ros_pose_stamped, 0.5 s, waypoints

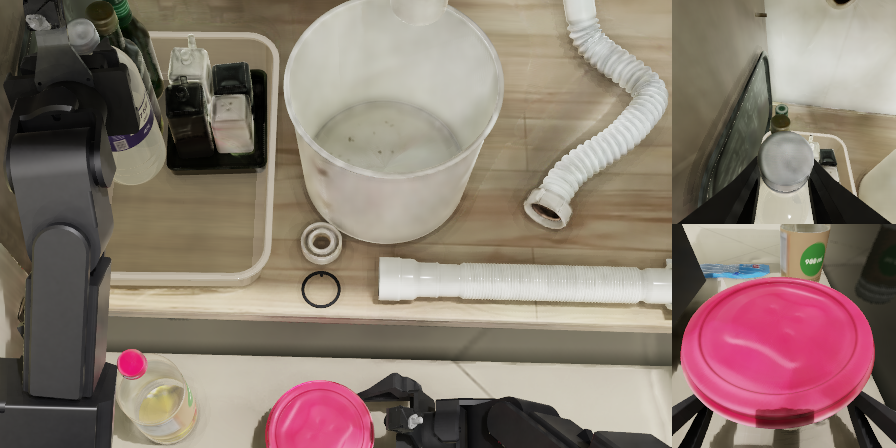R 341 0 78, 1 92 -40, 100 -2 0, 99. L 595 267 535, 91 10 -39, 12 -99 2, 34. Camera 107 22 1234, 42 1 -91, 3 -100 0
right_pose: {position: {x: 0.3408, y: 0.0003, z: 0.0785}, orientation: {x: -0.596, y: -0.588, z: -0.390, w: 0.384}}
right_gripper: {position: 0.0994}
left_pose: {position: {x: 0.5951, y: 0.2667, z: 0.5347}, orientation: {x: -0.833, y: -0.055, z: -0.550, w: 0.026}}
left_gripper: {position: 0.0342}

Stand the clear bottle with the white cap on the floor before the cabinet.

right_pose: {position: {x: 0.3389, y: -0.0380, z: 0.1089}, orientation: {x: -0.594, y: -0.588, z: -0.391, w: 0.386}}
right_gripper: {position: 0.0995}
left_pose: {position: {x: 0.5298, y: 0.2407, z: 0.5299}, orientation: {x: -0.832, y: -0.015, z: -0.554, w: 0.006}}
left_gripper: {position: 0.0000}
